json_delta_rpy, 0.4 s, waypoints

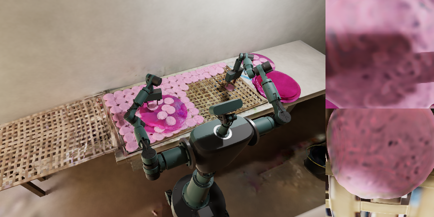R 557 -522 60, 0 1 -100, 17 -98 -1, 79. L 543 201 88, 1 -6 -100, -20 -98 6, 66. Camera -396 481 1182, 61 -23 -76, -36 -93 0

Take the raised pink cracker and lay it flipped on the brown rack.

{"right": {"position": {"x": 0.2, "y": 0.4, "z": 10.2}, "rotation": {"roll": -0.1, "pitch": 0.1, "yaw": -0.5}, "grip": 0.93}, "left": {"position": {"x": 0.3, "y": -0.1, "z": 8.7}, "rotation": {"roll": -0.2, "pitch": -0.1, "yaw": -0.3}, "grip": 0.74}}
